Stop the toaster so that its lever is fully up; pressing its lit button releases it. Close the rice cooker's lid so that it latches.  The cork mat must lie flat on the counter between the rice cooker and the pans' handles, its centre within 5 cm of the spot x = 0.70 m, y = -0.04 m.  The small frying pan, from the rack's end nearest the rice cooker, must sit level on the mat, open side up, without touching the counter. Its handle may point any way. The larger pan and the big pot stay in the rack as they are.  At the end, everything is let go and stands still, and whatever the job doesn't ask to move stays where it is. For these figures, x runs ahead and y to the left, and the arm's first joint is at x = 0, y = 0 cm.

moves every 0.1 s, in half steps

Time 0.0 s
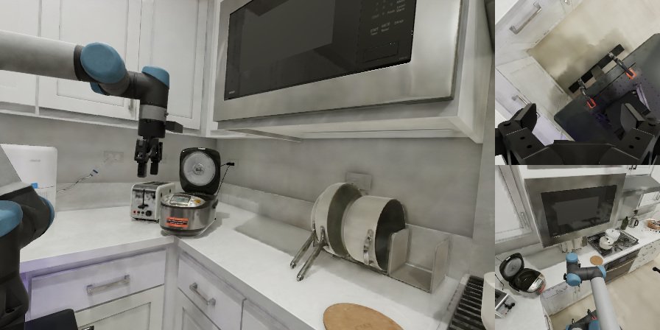C503 R428523426497600500502500400085

R522508493499504498500
R545516487499508496500
R584530476498514491500
R607540469498518491500
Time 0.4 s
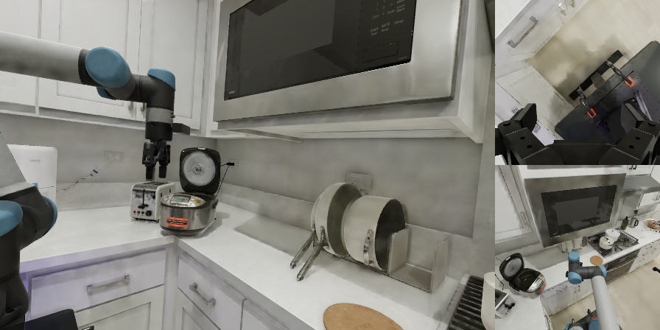C503 R437526424501600500497500400085

R629550464497522489500
R632552461497524489500
R634552460497524487500
R634554458497526489500
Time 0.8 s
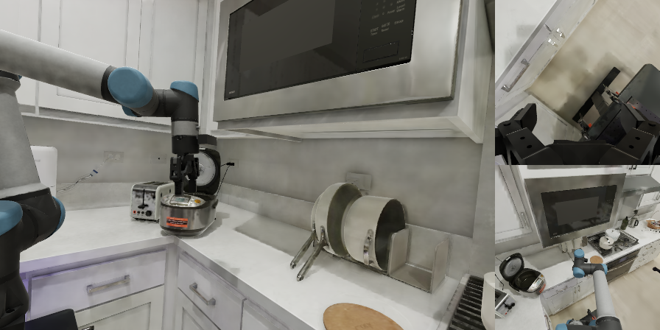C503 R462534417509600497483499402085

R636554460497524489500
R636552460495526488500
R636550460495524486500
R634550460497524487500
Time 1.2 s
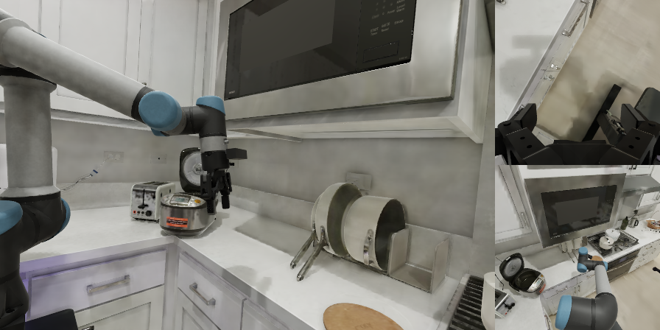C503 R486543411517598493468499405085

R634552460497522489500
R634552458497520489500
R636554458494520490500
R634554458496518491500
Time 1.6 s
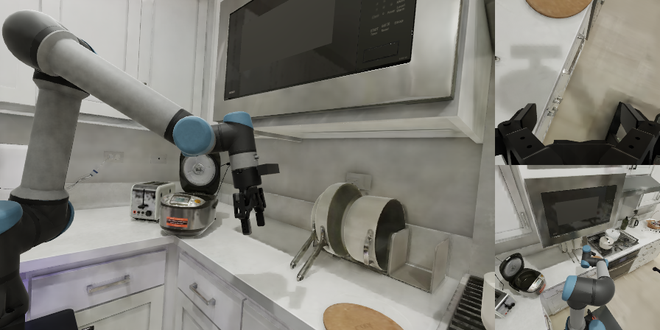C503 R511552404523597488456499410085

R636556460496518491500
R634556460496516491500
R634558460494514490500
R632558459494512492500
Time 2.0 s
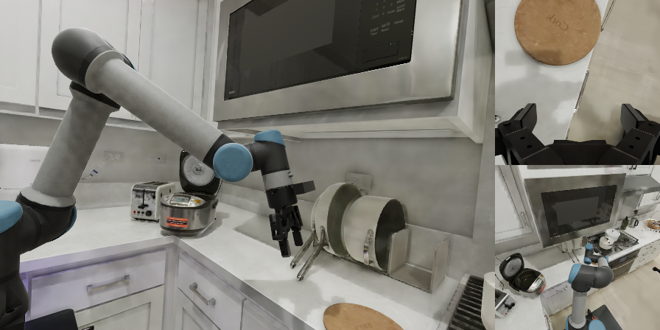C503 R536561397528595483448500415085

R632558459494512492500
R633558457494512492500
R624556459496512493500
R616552463495510495500
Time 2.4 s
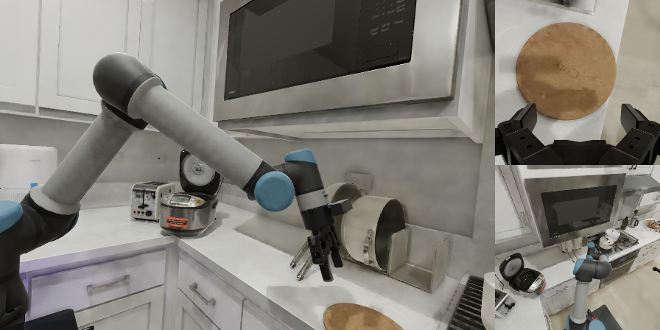C503 R559571390531592478442500418085

R585540472497508497500
R561532478497506497500
R526520486
R511512490
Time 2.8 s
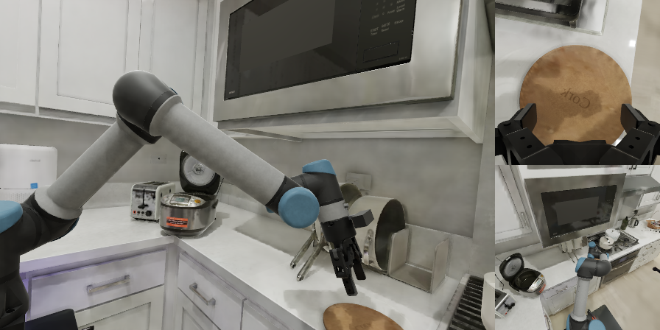C503 R570575388533591476440500420085

R499506496
R499506496
R499506496
R497506495
R499506498
R498504500
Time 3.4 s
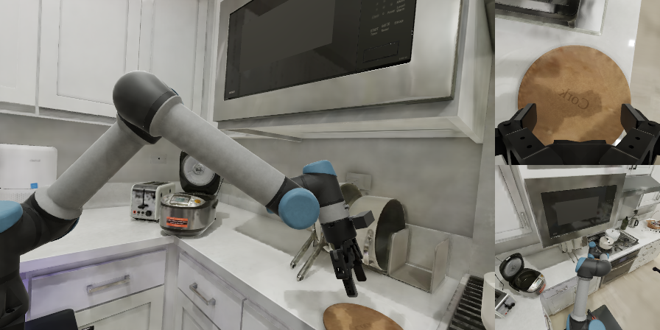C503 R570575387532591476440500420085

hold
hold
hold
R513508489
R528516478500504500500
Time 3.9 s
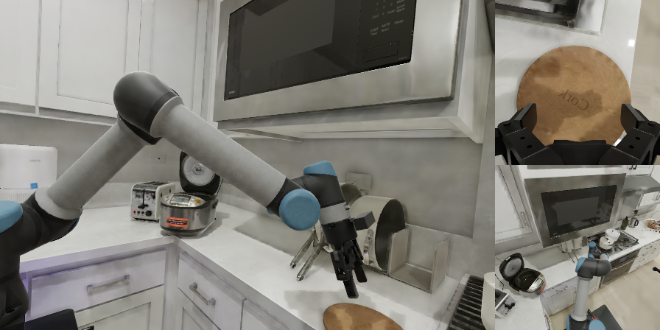C503 R571576386532591475439500420085

R552530459500506500500
R562538452500508500500
R575546440500508500500
R582548438500508500500
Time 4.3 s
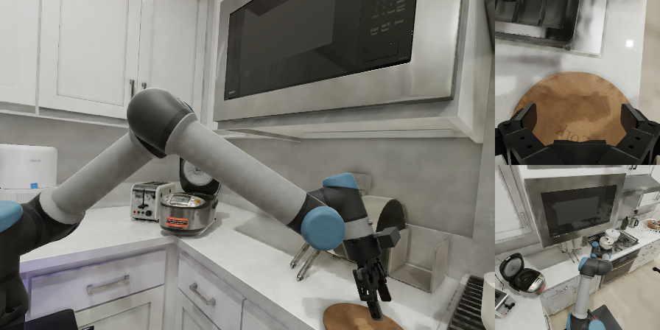C503 R582583377531591474436500423085

R577548441500508500500
R567546447500508500500
R542548465
R526548478
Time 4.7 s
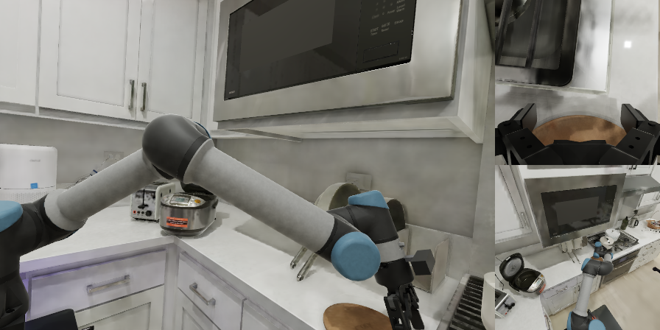C503 R593592369530591473433500426085

R506538493
R502524499
R492510506
R488506514
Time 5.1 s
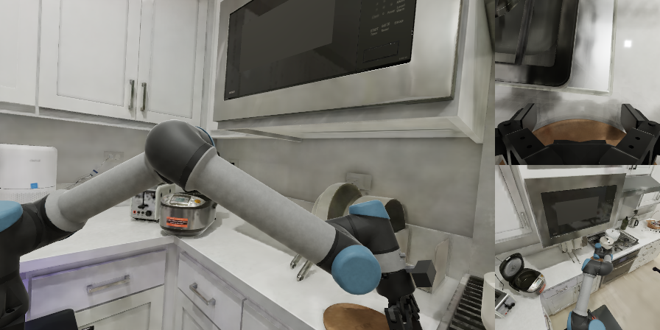C503 R593596369530591473432500426085

R468502527500498500500
R458498537
R443494547500494498500
R442492551500494498500
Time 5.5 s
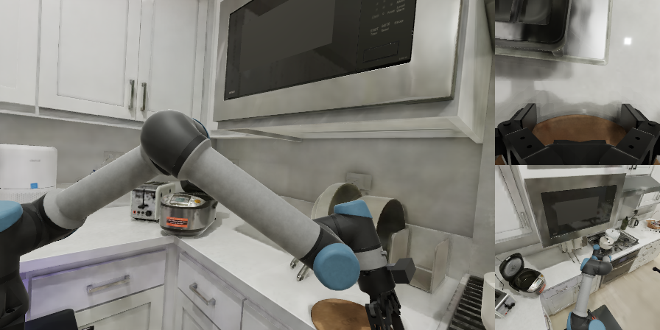C503 R584597374530592473434500425085

R436492556500492498500
R436492556500494500500
R436490556500494498500
R437490554500494498500
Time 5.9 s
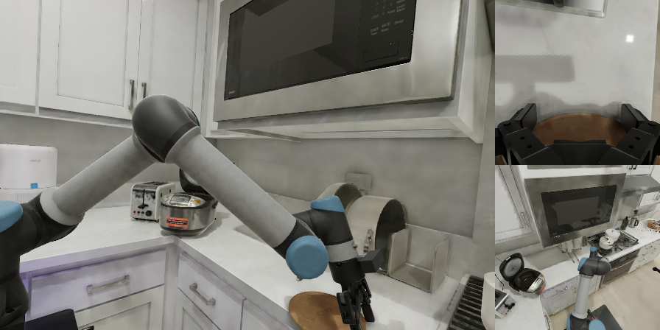C503 R572597383531592474436500423085

R437490554500494498500
R437492554500494500500
R436492556500494498500
R436492556500492498500
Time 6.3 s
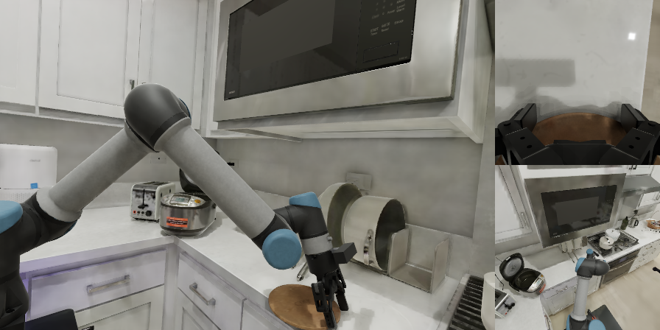C503 R561597392531592475439500421085

R435492554500494498500
R435492554
R430492542500514498500
R428492533500528498500
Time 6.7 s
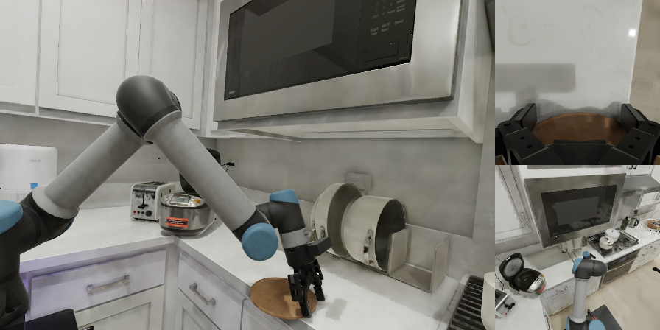C503 R548597400531592475437500422085

R426494525499544498500
R426496525498550500500
R427498529500554500500
R430498534500554498500
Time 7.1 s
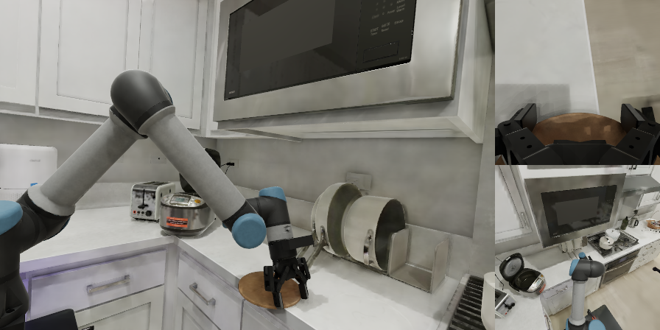C503 R535597404521592466416499446085

R442498551500542498500
R453496564500530498500
R466494578500512500500
R473494582
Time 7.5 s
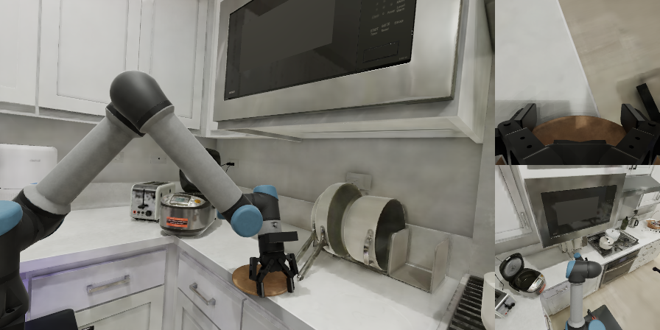C503 R526598415515591462408499461085

R479494583
R477496583
R477498583
R477498585
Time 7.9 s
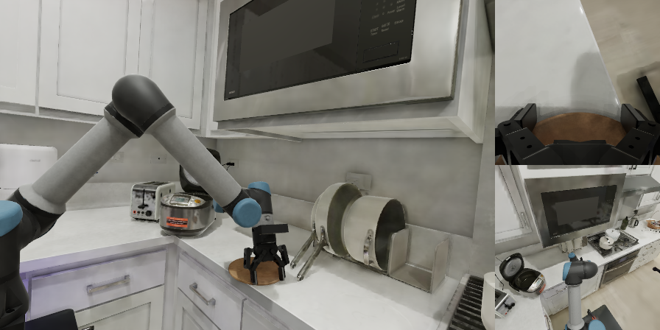C503 R522597429515591462408499461085

R477500583
R477500583
R477500583
R477500583
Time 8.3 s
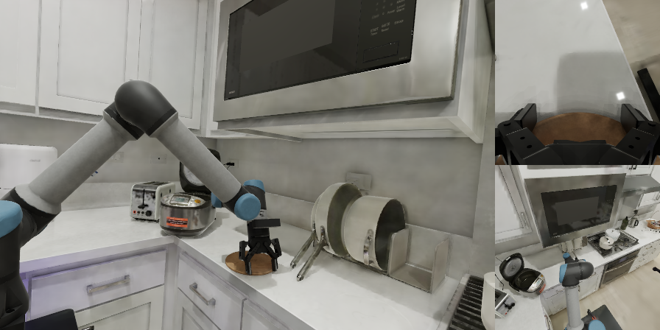C503 R518597443515591462408499461085

R476500580
R476502579
R481502565
R485502552
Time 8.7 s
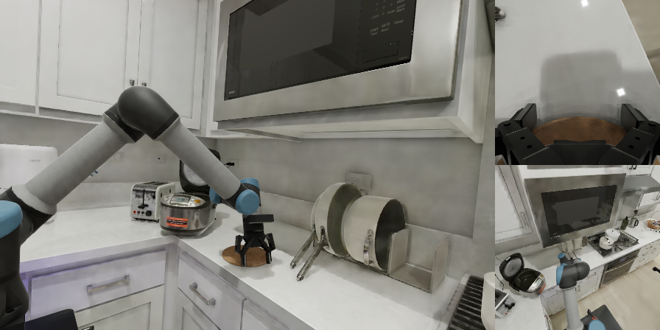C503 R514597455515591462408499461085

R493500529
R496500516
R499500506
R497502505
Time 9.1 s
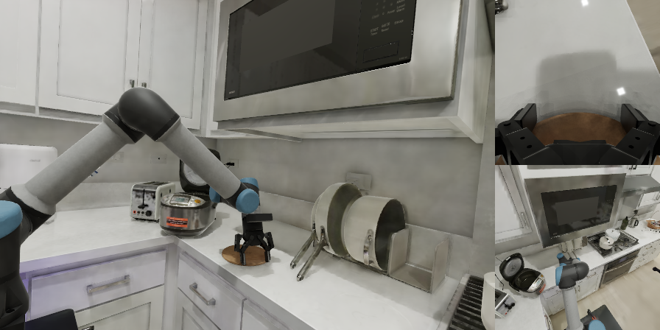C503 R514597458515591462408499461085

R499502506
R499500504
hold
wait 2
R500474498
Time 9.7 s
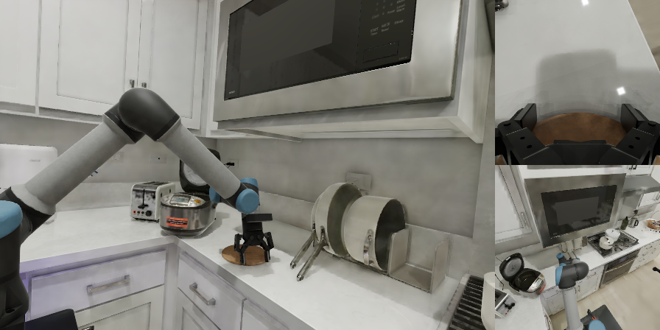C503 R514597458515591462408499461085

R503446497
R523416498499476496500
R541404500496452491500
R559416503493424486490
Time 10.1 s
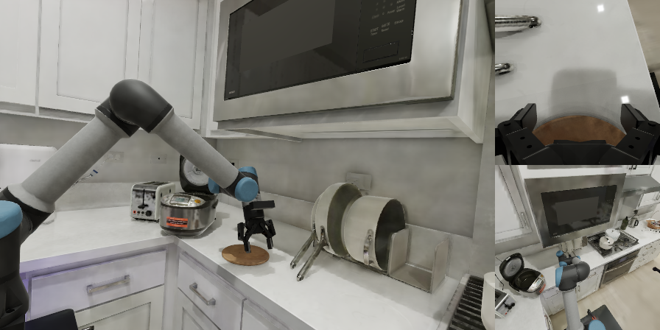C503 R518584458525590465417501444084

R565432504492414483490
R568448507490406481486
R566446506490408481495
R566448508490408483489
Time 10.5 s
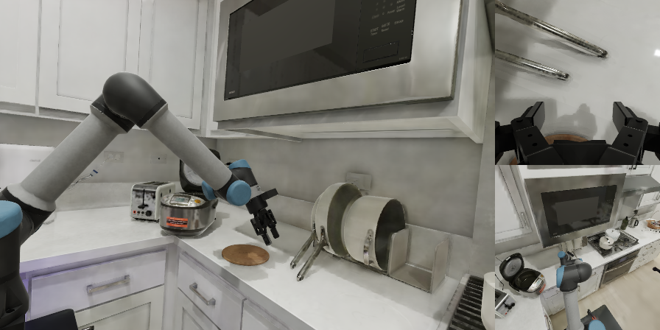C503 R529575461551584482461504408069

R565450510492408483494
R570462518492408482485
R570472524495410480492
R576492536499412479482
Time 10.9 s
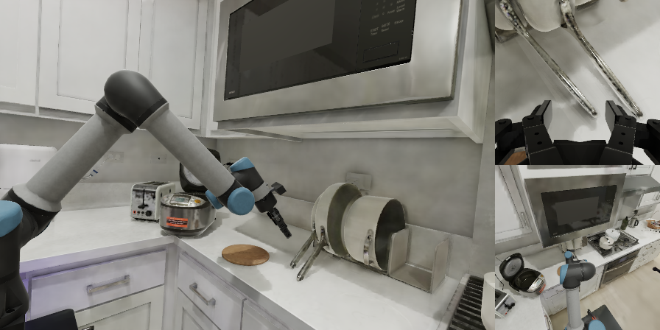C503 R541569465562578513519501402054

R579506545501412480490
R582520552503416480480
R579522553503418480489
R564520541504436484483
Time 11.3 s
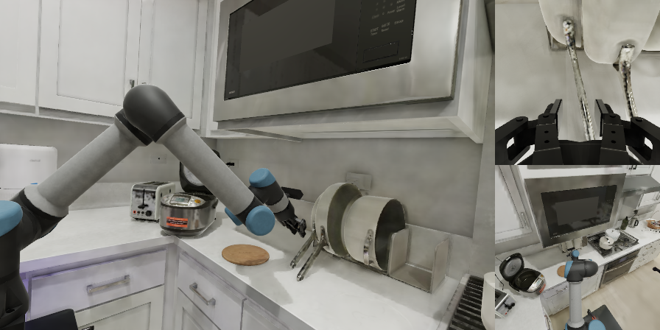C503 R555572475555570546566497425033

R548514529503452488494
R526508511501478494500
R514504501500490498500
R504502493
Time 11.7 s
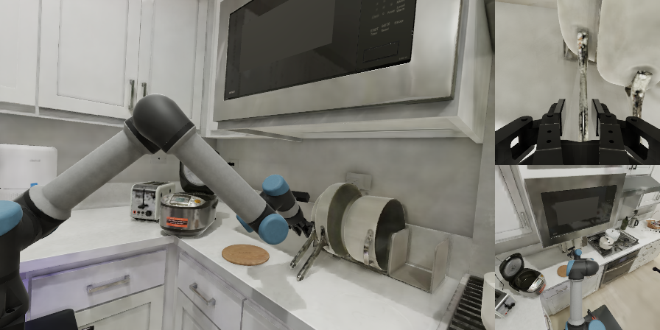C503 R559573479549568555577496436027

R504500493
R504500493
R504500493
R503500495
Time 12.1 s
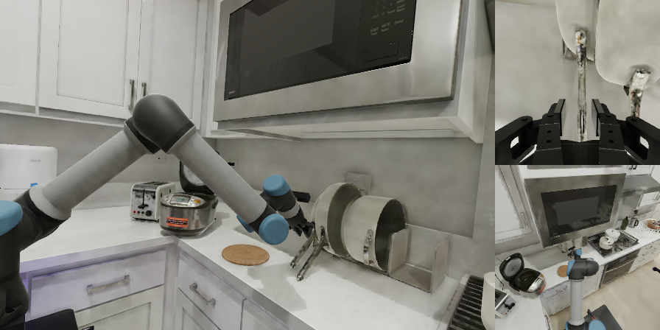C503 R559573478549568555577496436027

hold
hold
hold
R510516509
R520530518
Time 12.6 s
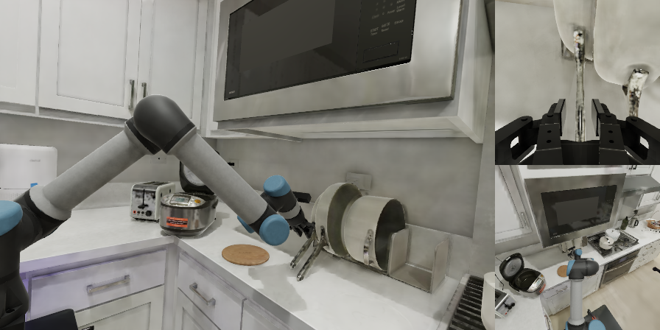C503 R560575478549568555577496436027

R529544526
R528544530
R524540529
R518534525
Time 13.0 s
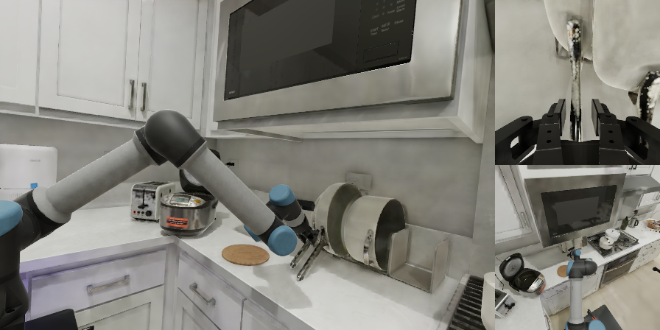C503 R566582482549568555577496436027

R512530519
R510528519
R504518516
R499508510
